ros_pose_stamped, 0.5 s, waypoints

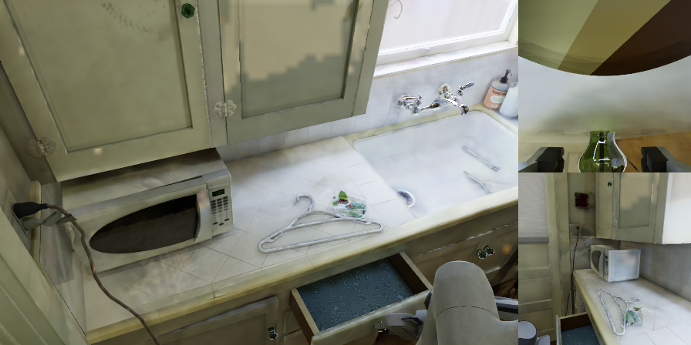R 177 -122 -145, 68 54 -50, -18 -53 -83, 54. Camera -38 544 1033, 57 -47 -67, -63 -77 0
pose: {position: {x: 0.1770, y: -0.1219, z: -0.1450}, orientation: {x: -0.829, y: 0.251, z: -0.283, w: 0.413}}
gripper: {position: 0.0538}

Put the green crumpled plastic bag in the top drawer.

pose: {position: {x: 0.1446, y: -0.1554, z: -0.0853}, orientation: {x: -0.827, y: 0.250, z: -0.283, w: 0.417}}
gripper: {position: 0.0549}
